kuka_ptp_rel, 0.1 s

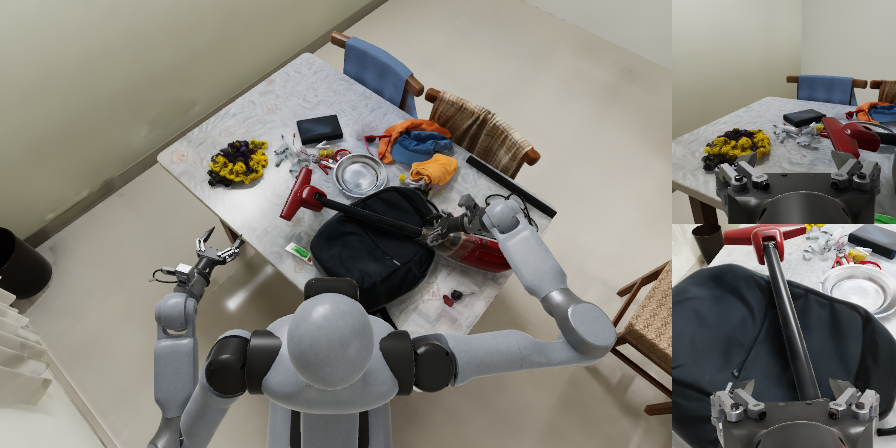R joints -125 -9 86 98 56 -26 -57, 469 -295 154, 29 59 -76, 88 -48 -3, 90. L joints 99 -63 -73 -136 -41 34 22, 418 318 224, 93 -28 -24, -29 -96 2, 90. Camera -169 1 1318, 49 -1 -87, 0 -100 1

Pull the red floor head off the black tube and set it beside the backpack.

R: PTP_REL {A1 0.83, A2 -3.91, A3 -2.09, A4 -1.50, A5 0.54, A6 1.12, A7 0.16}
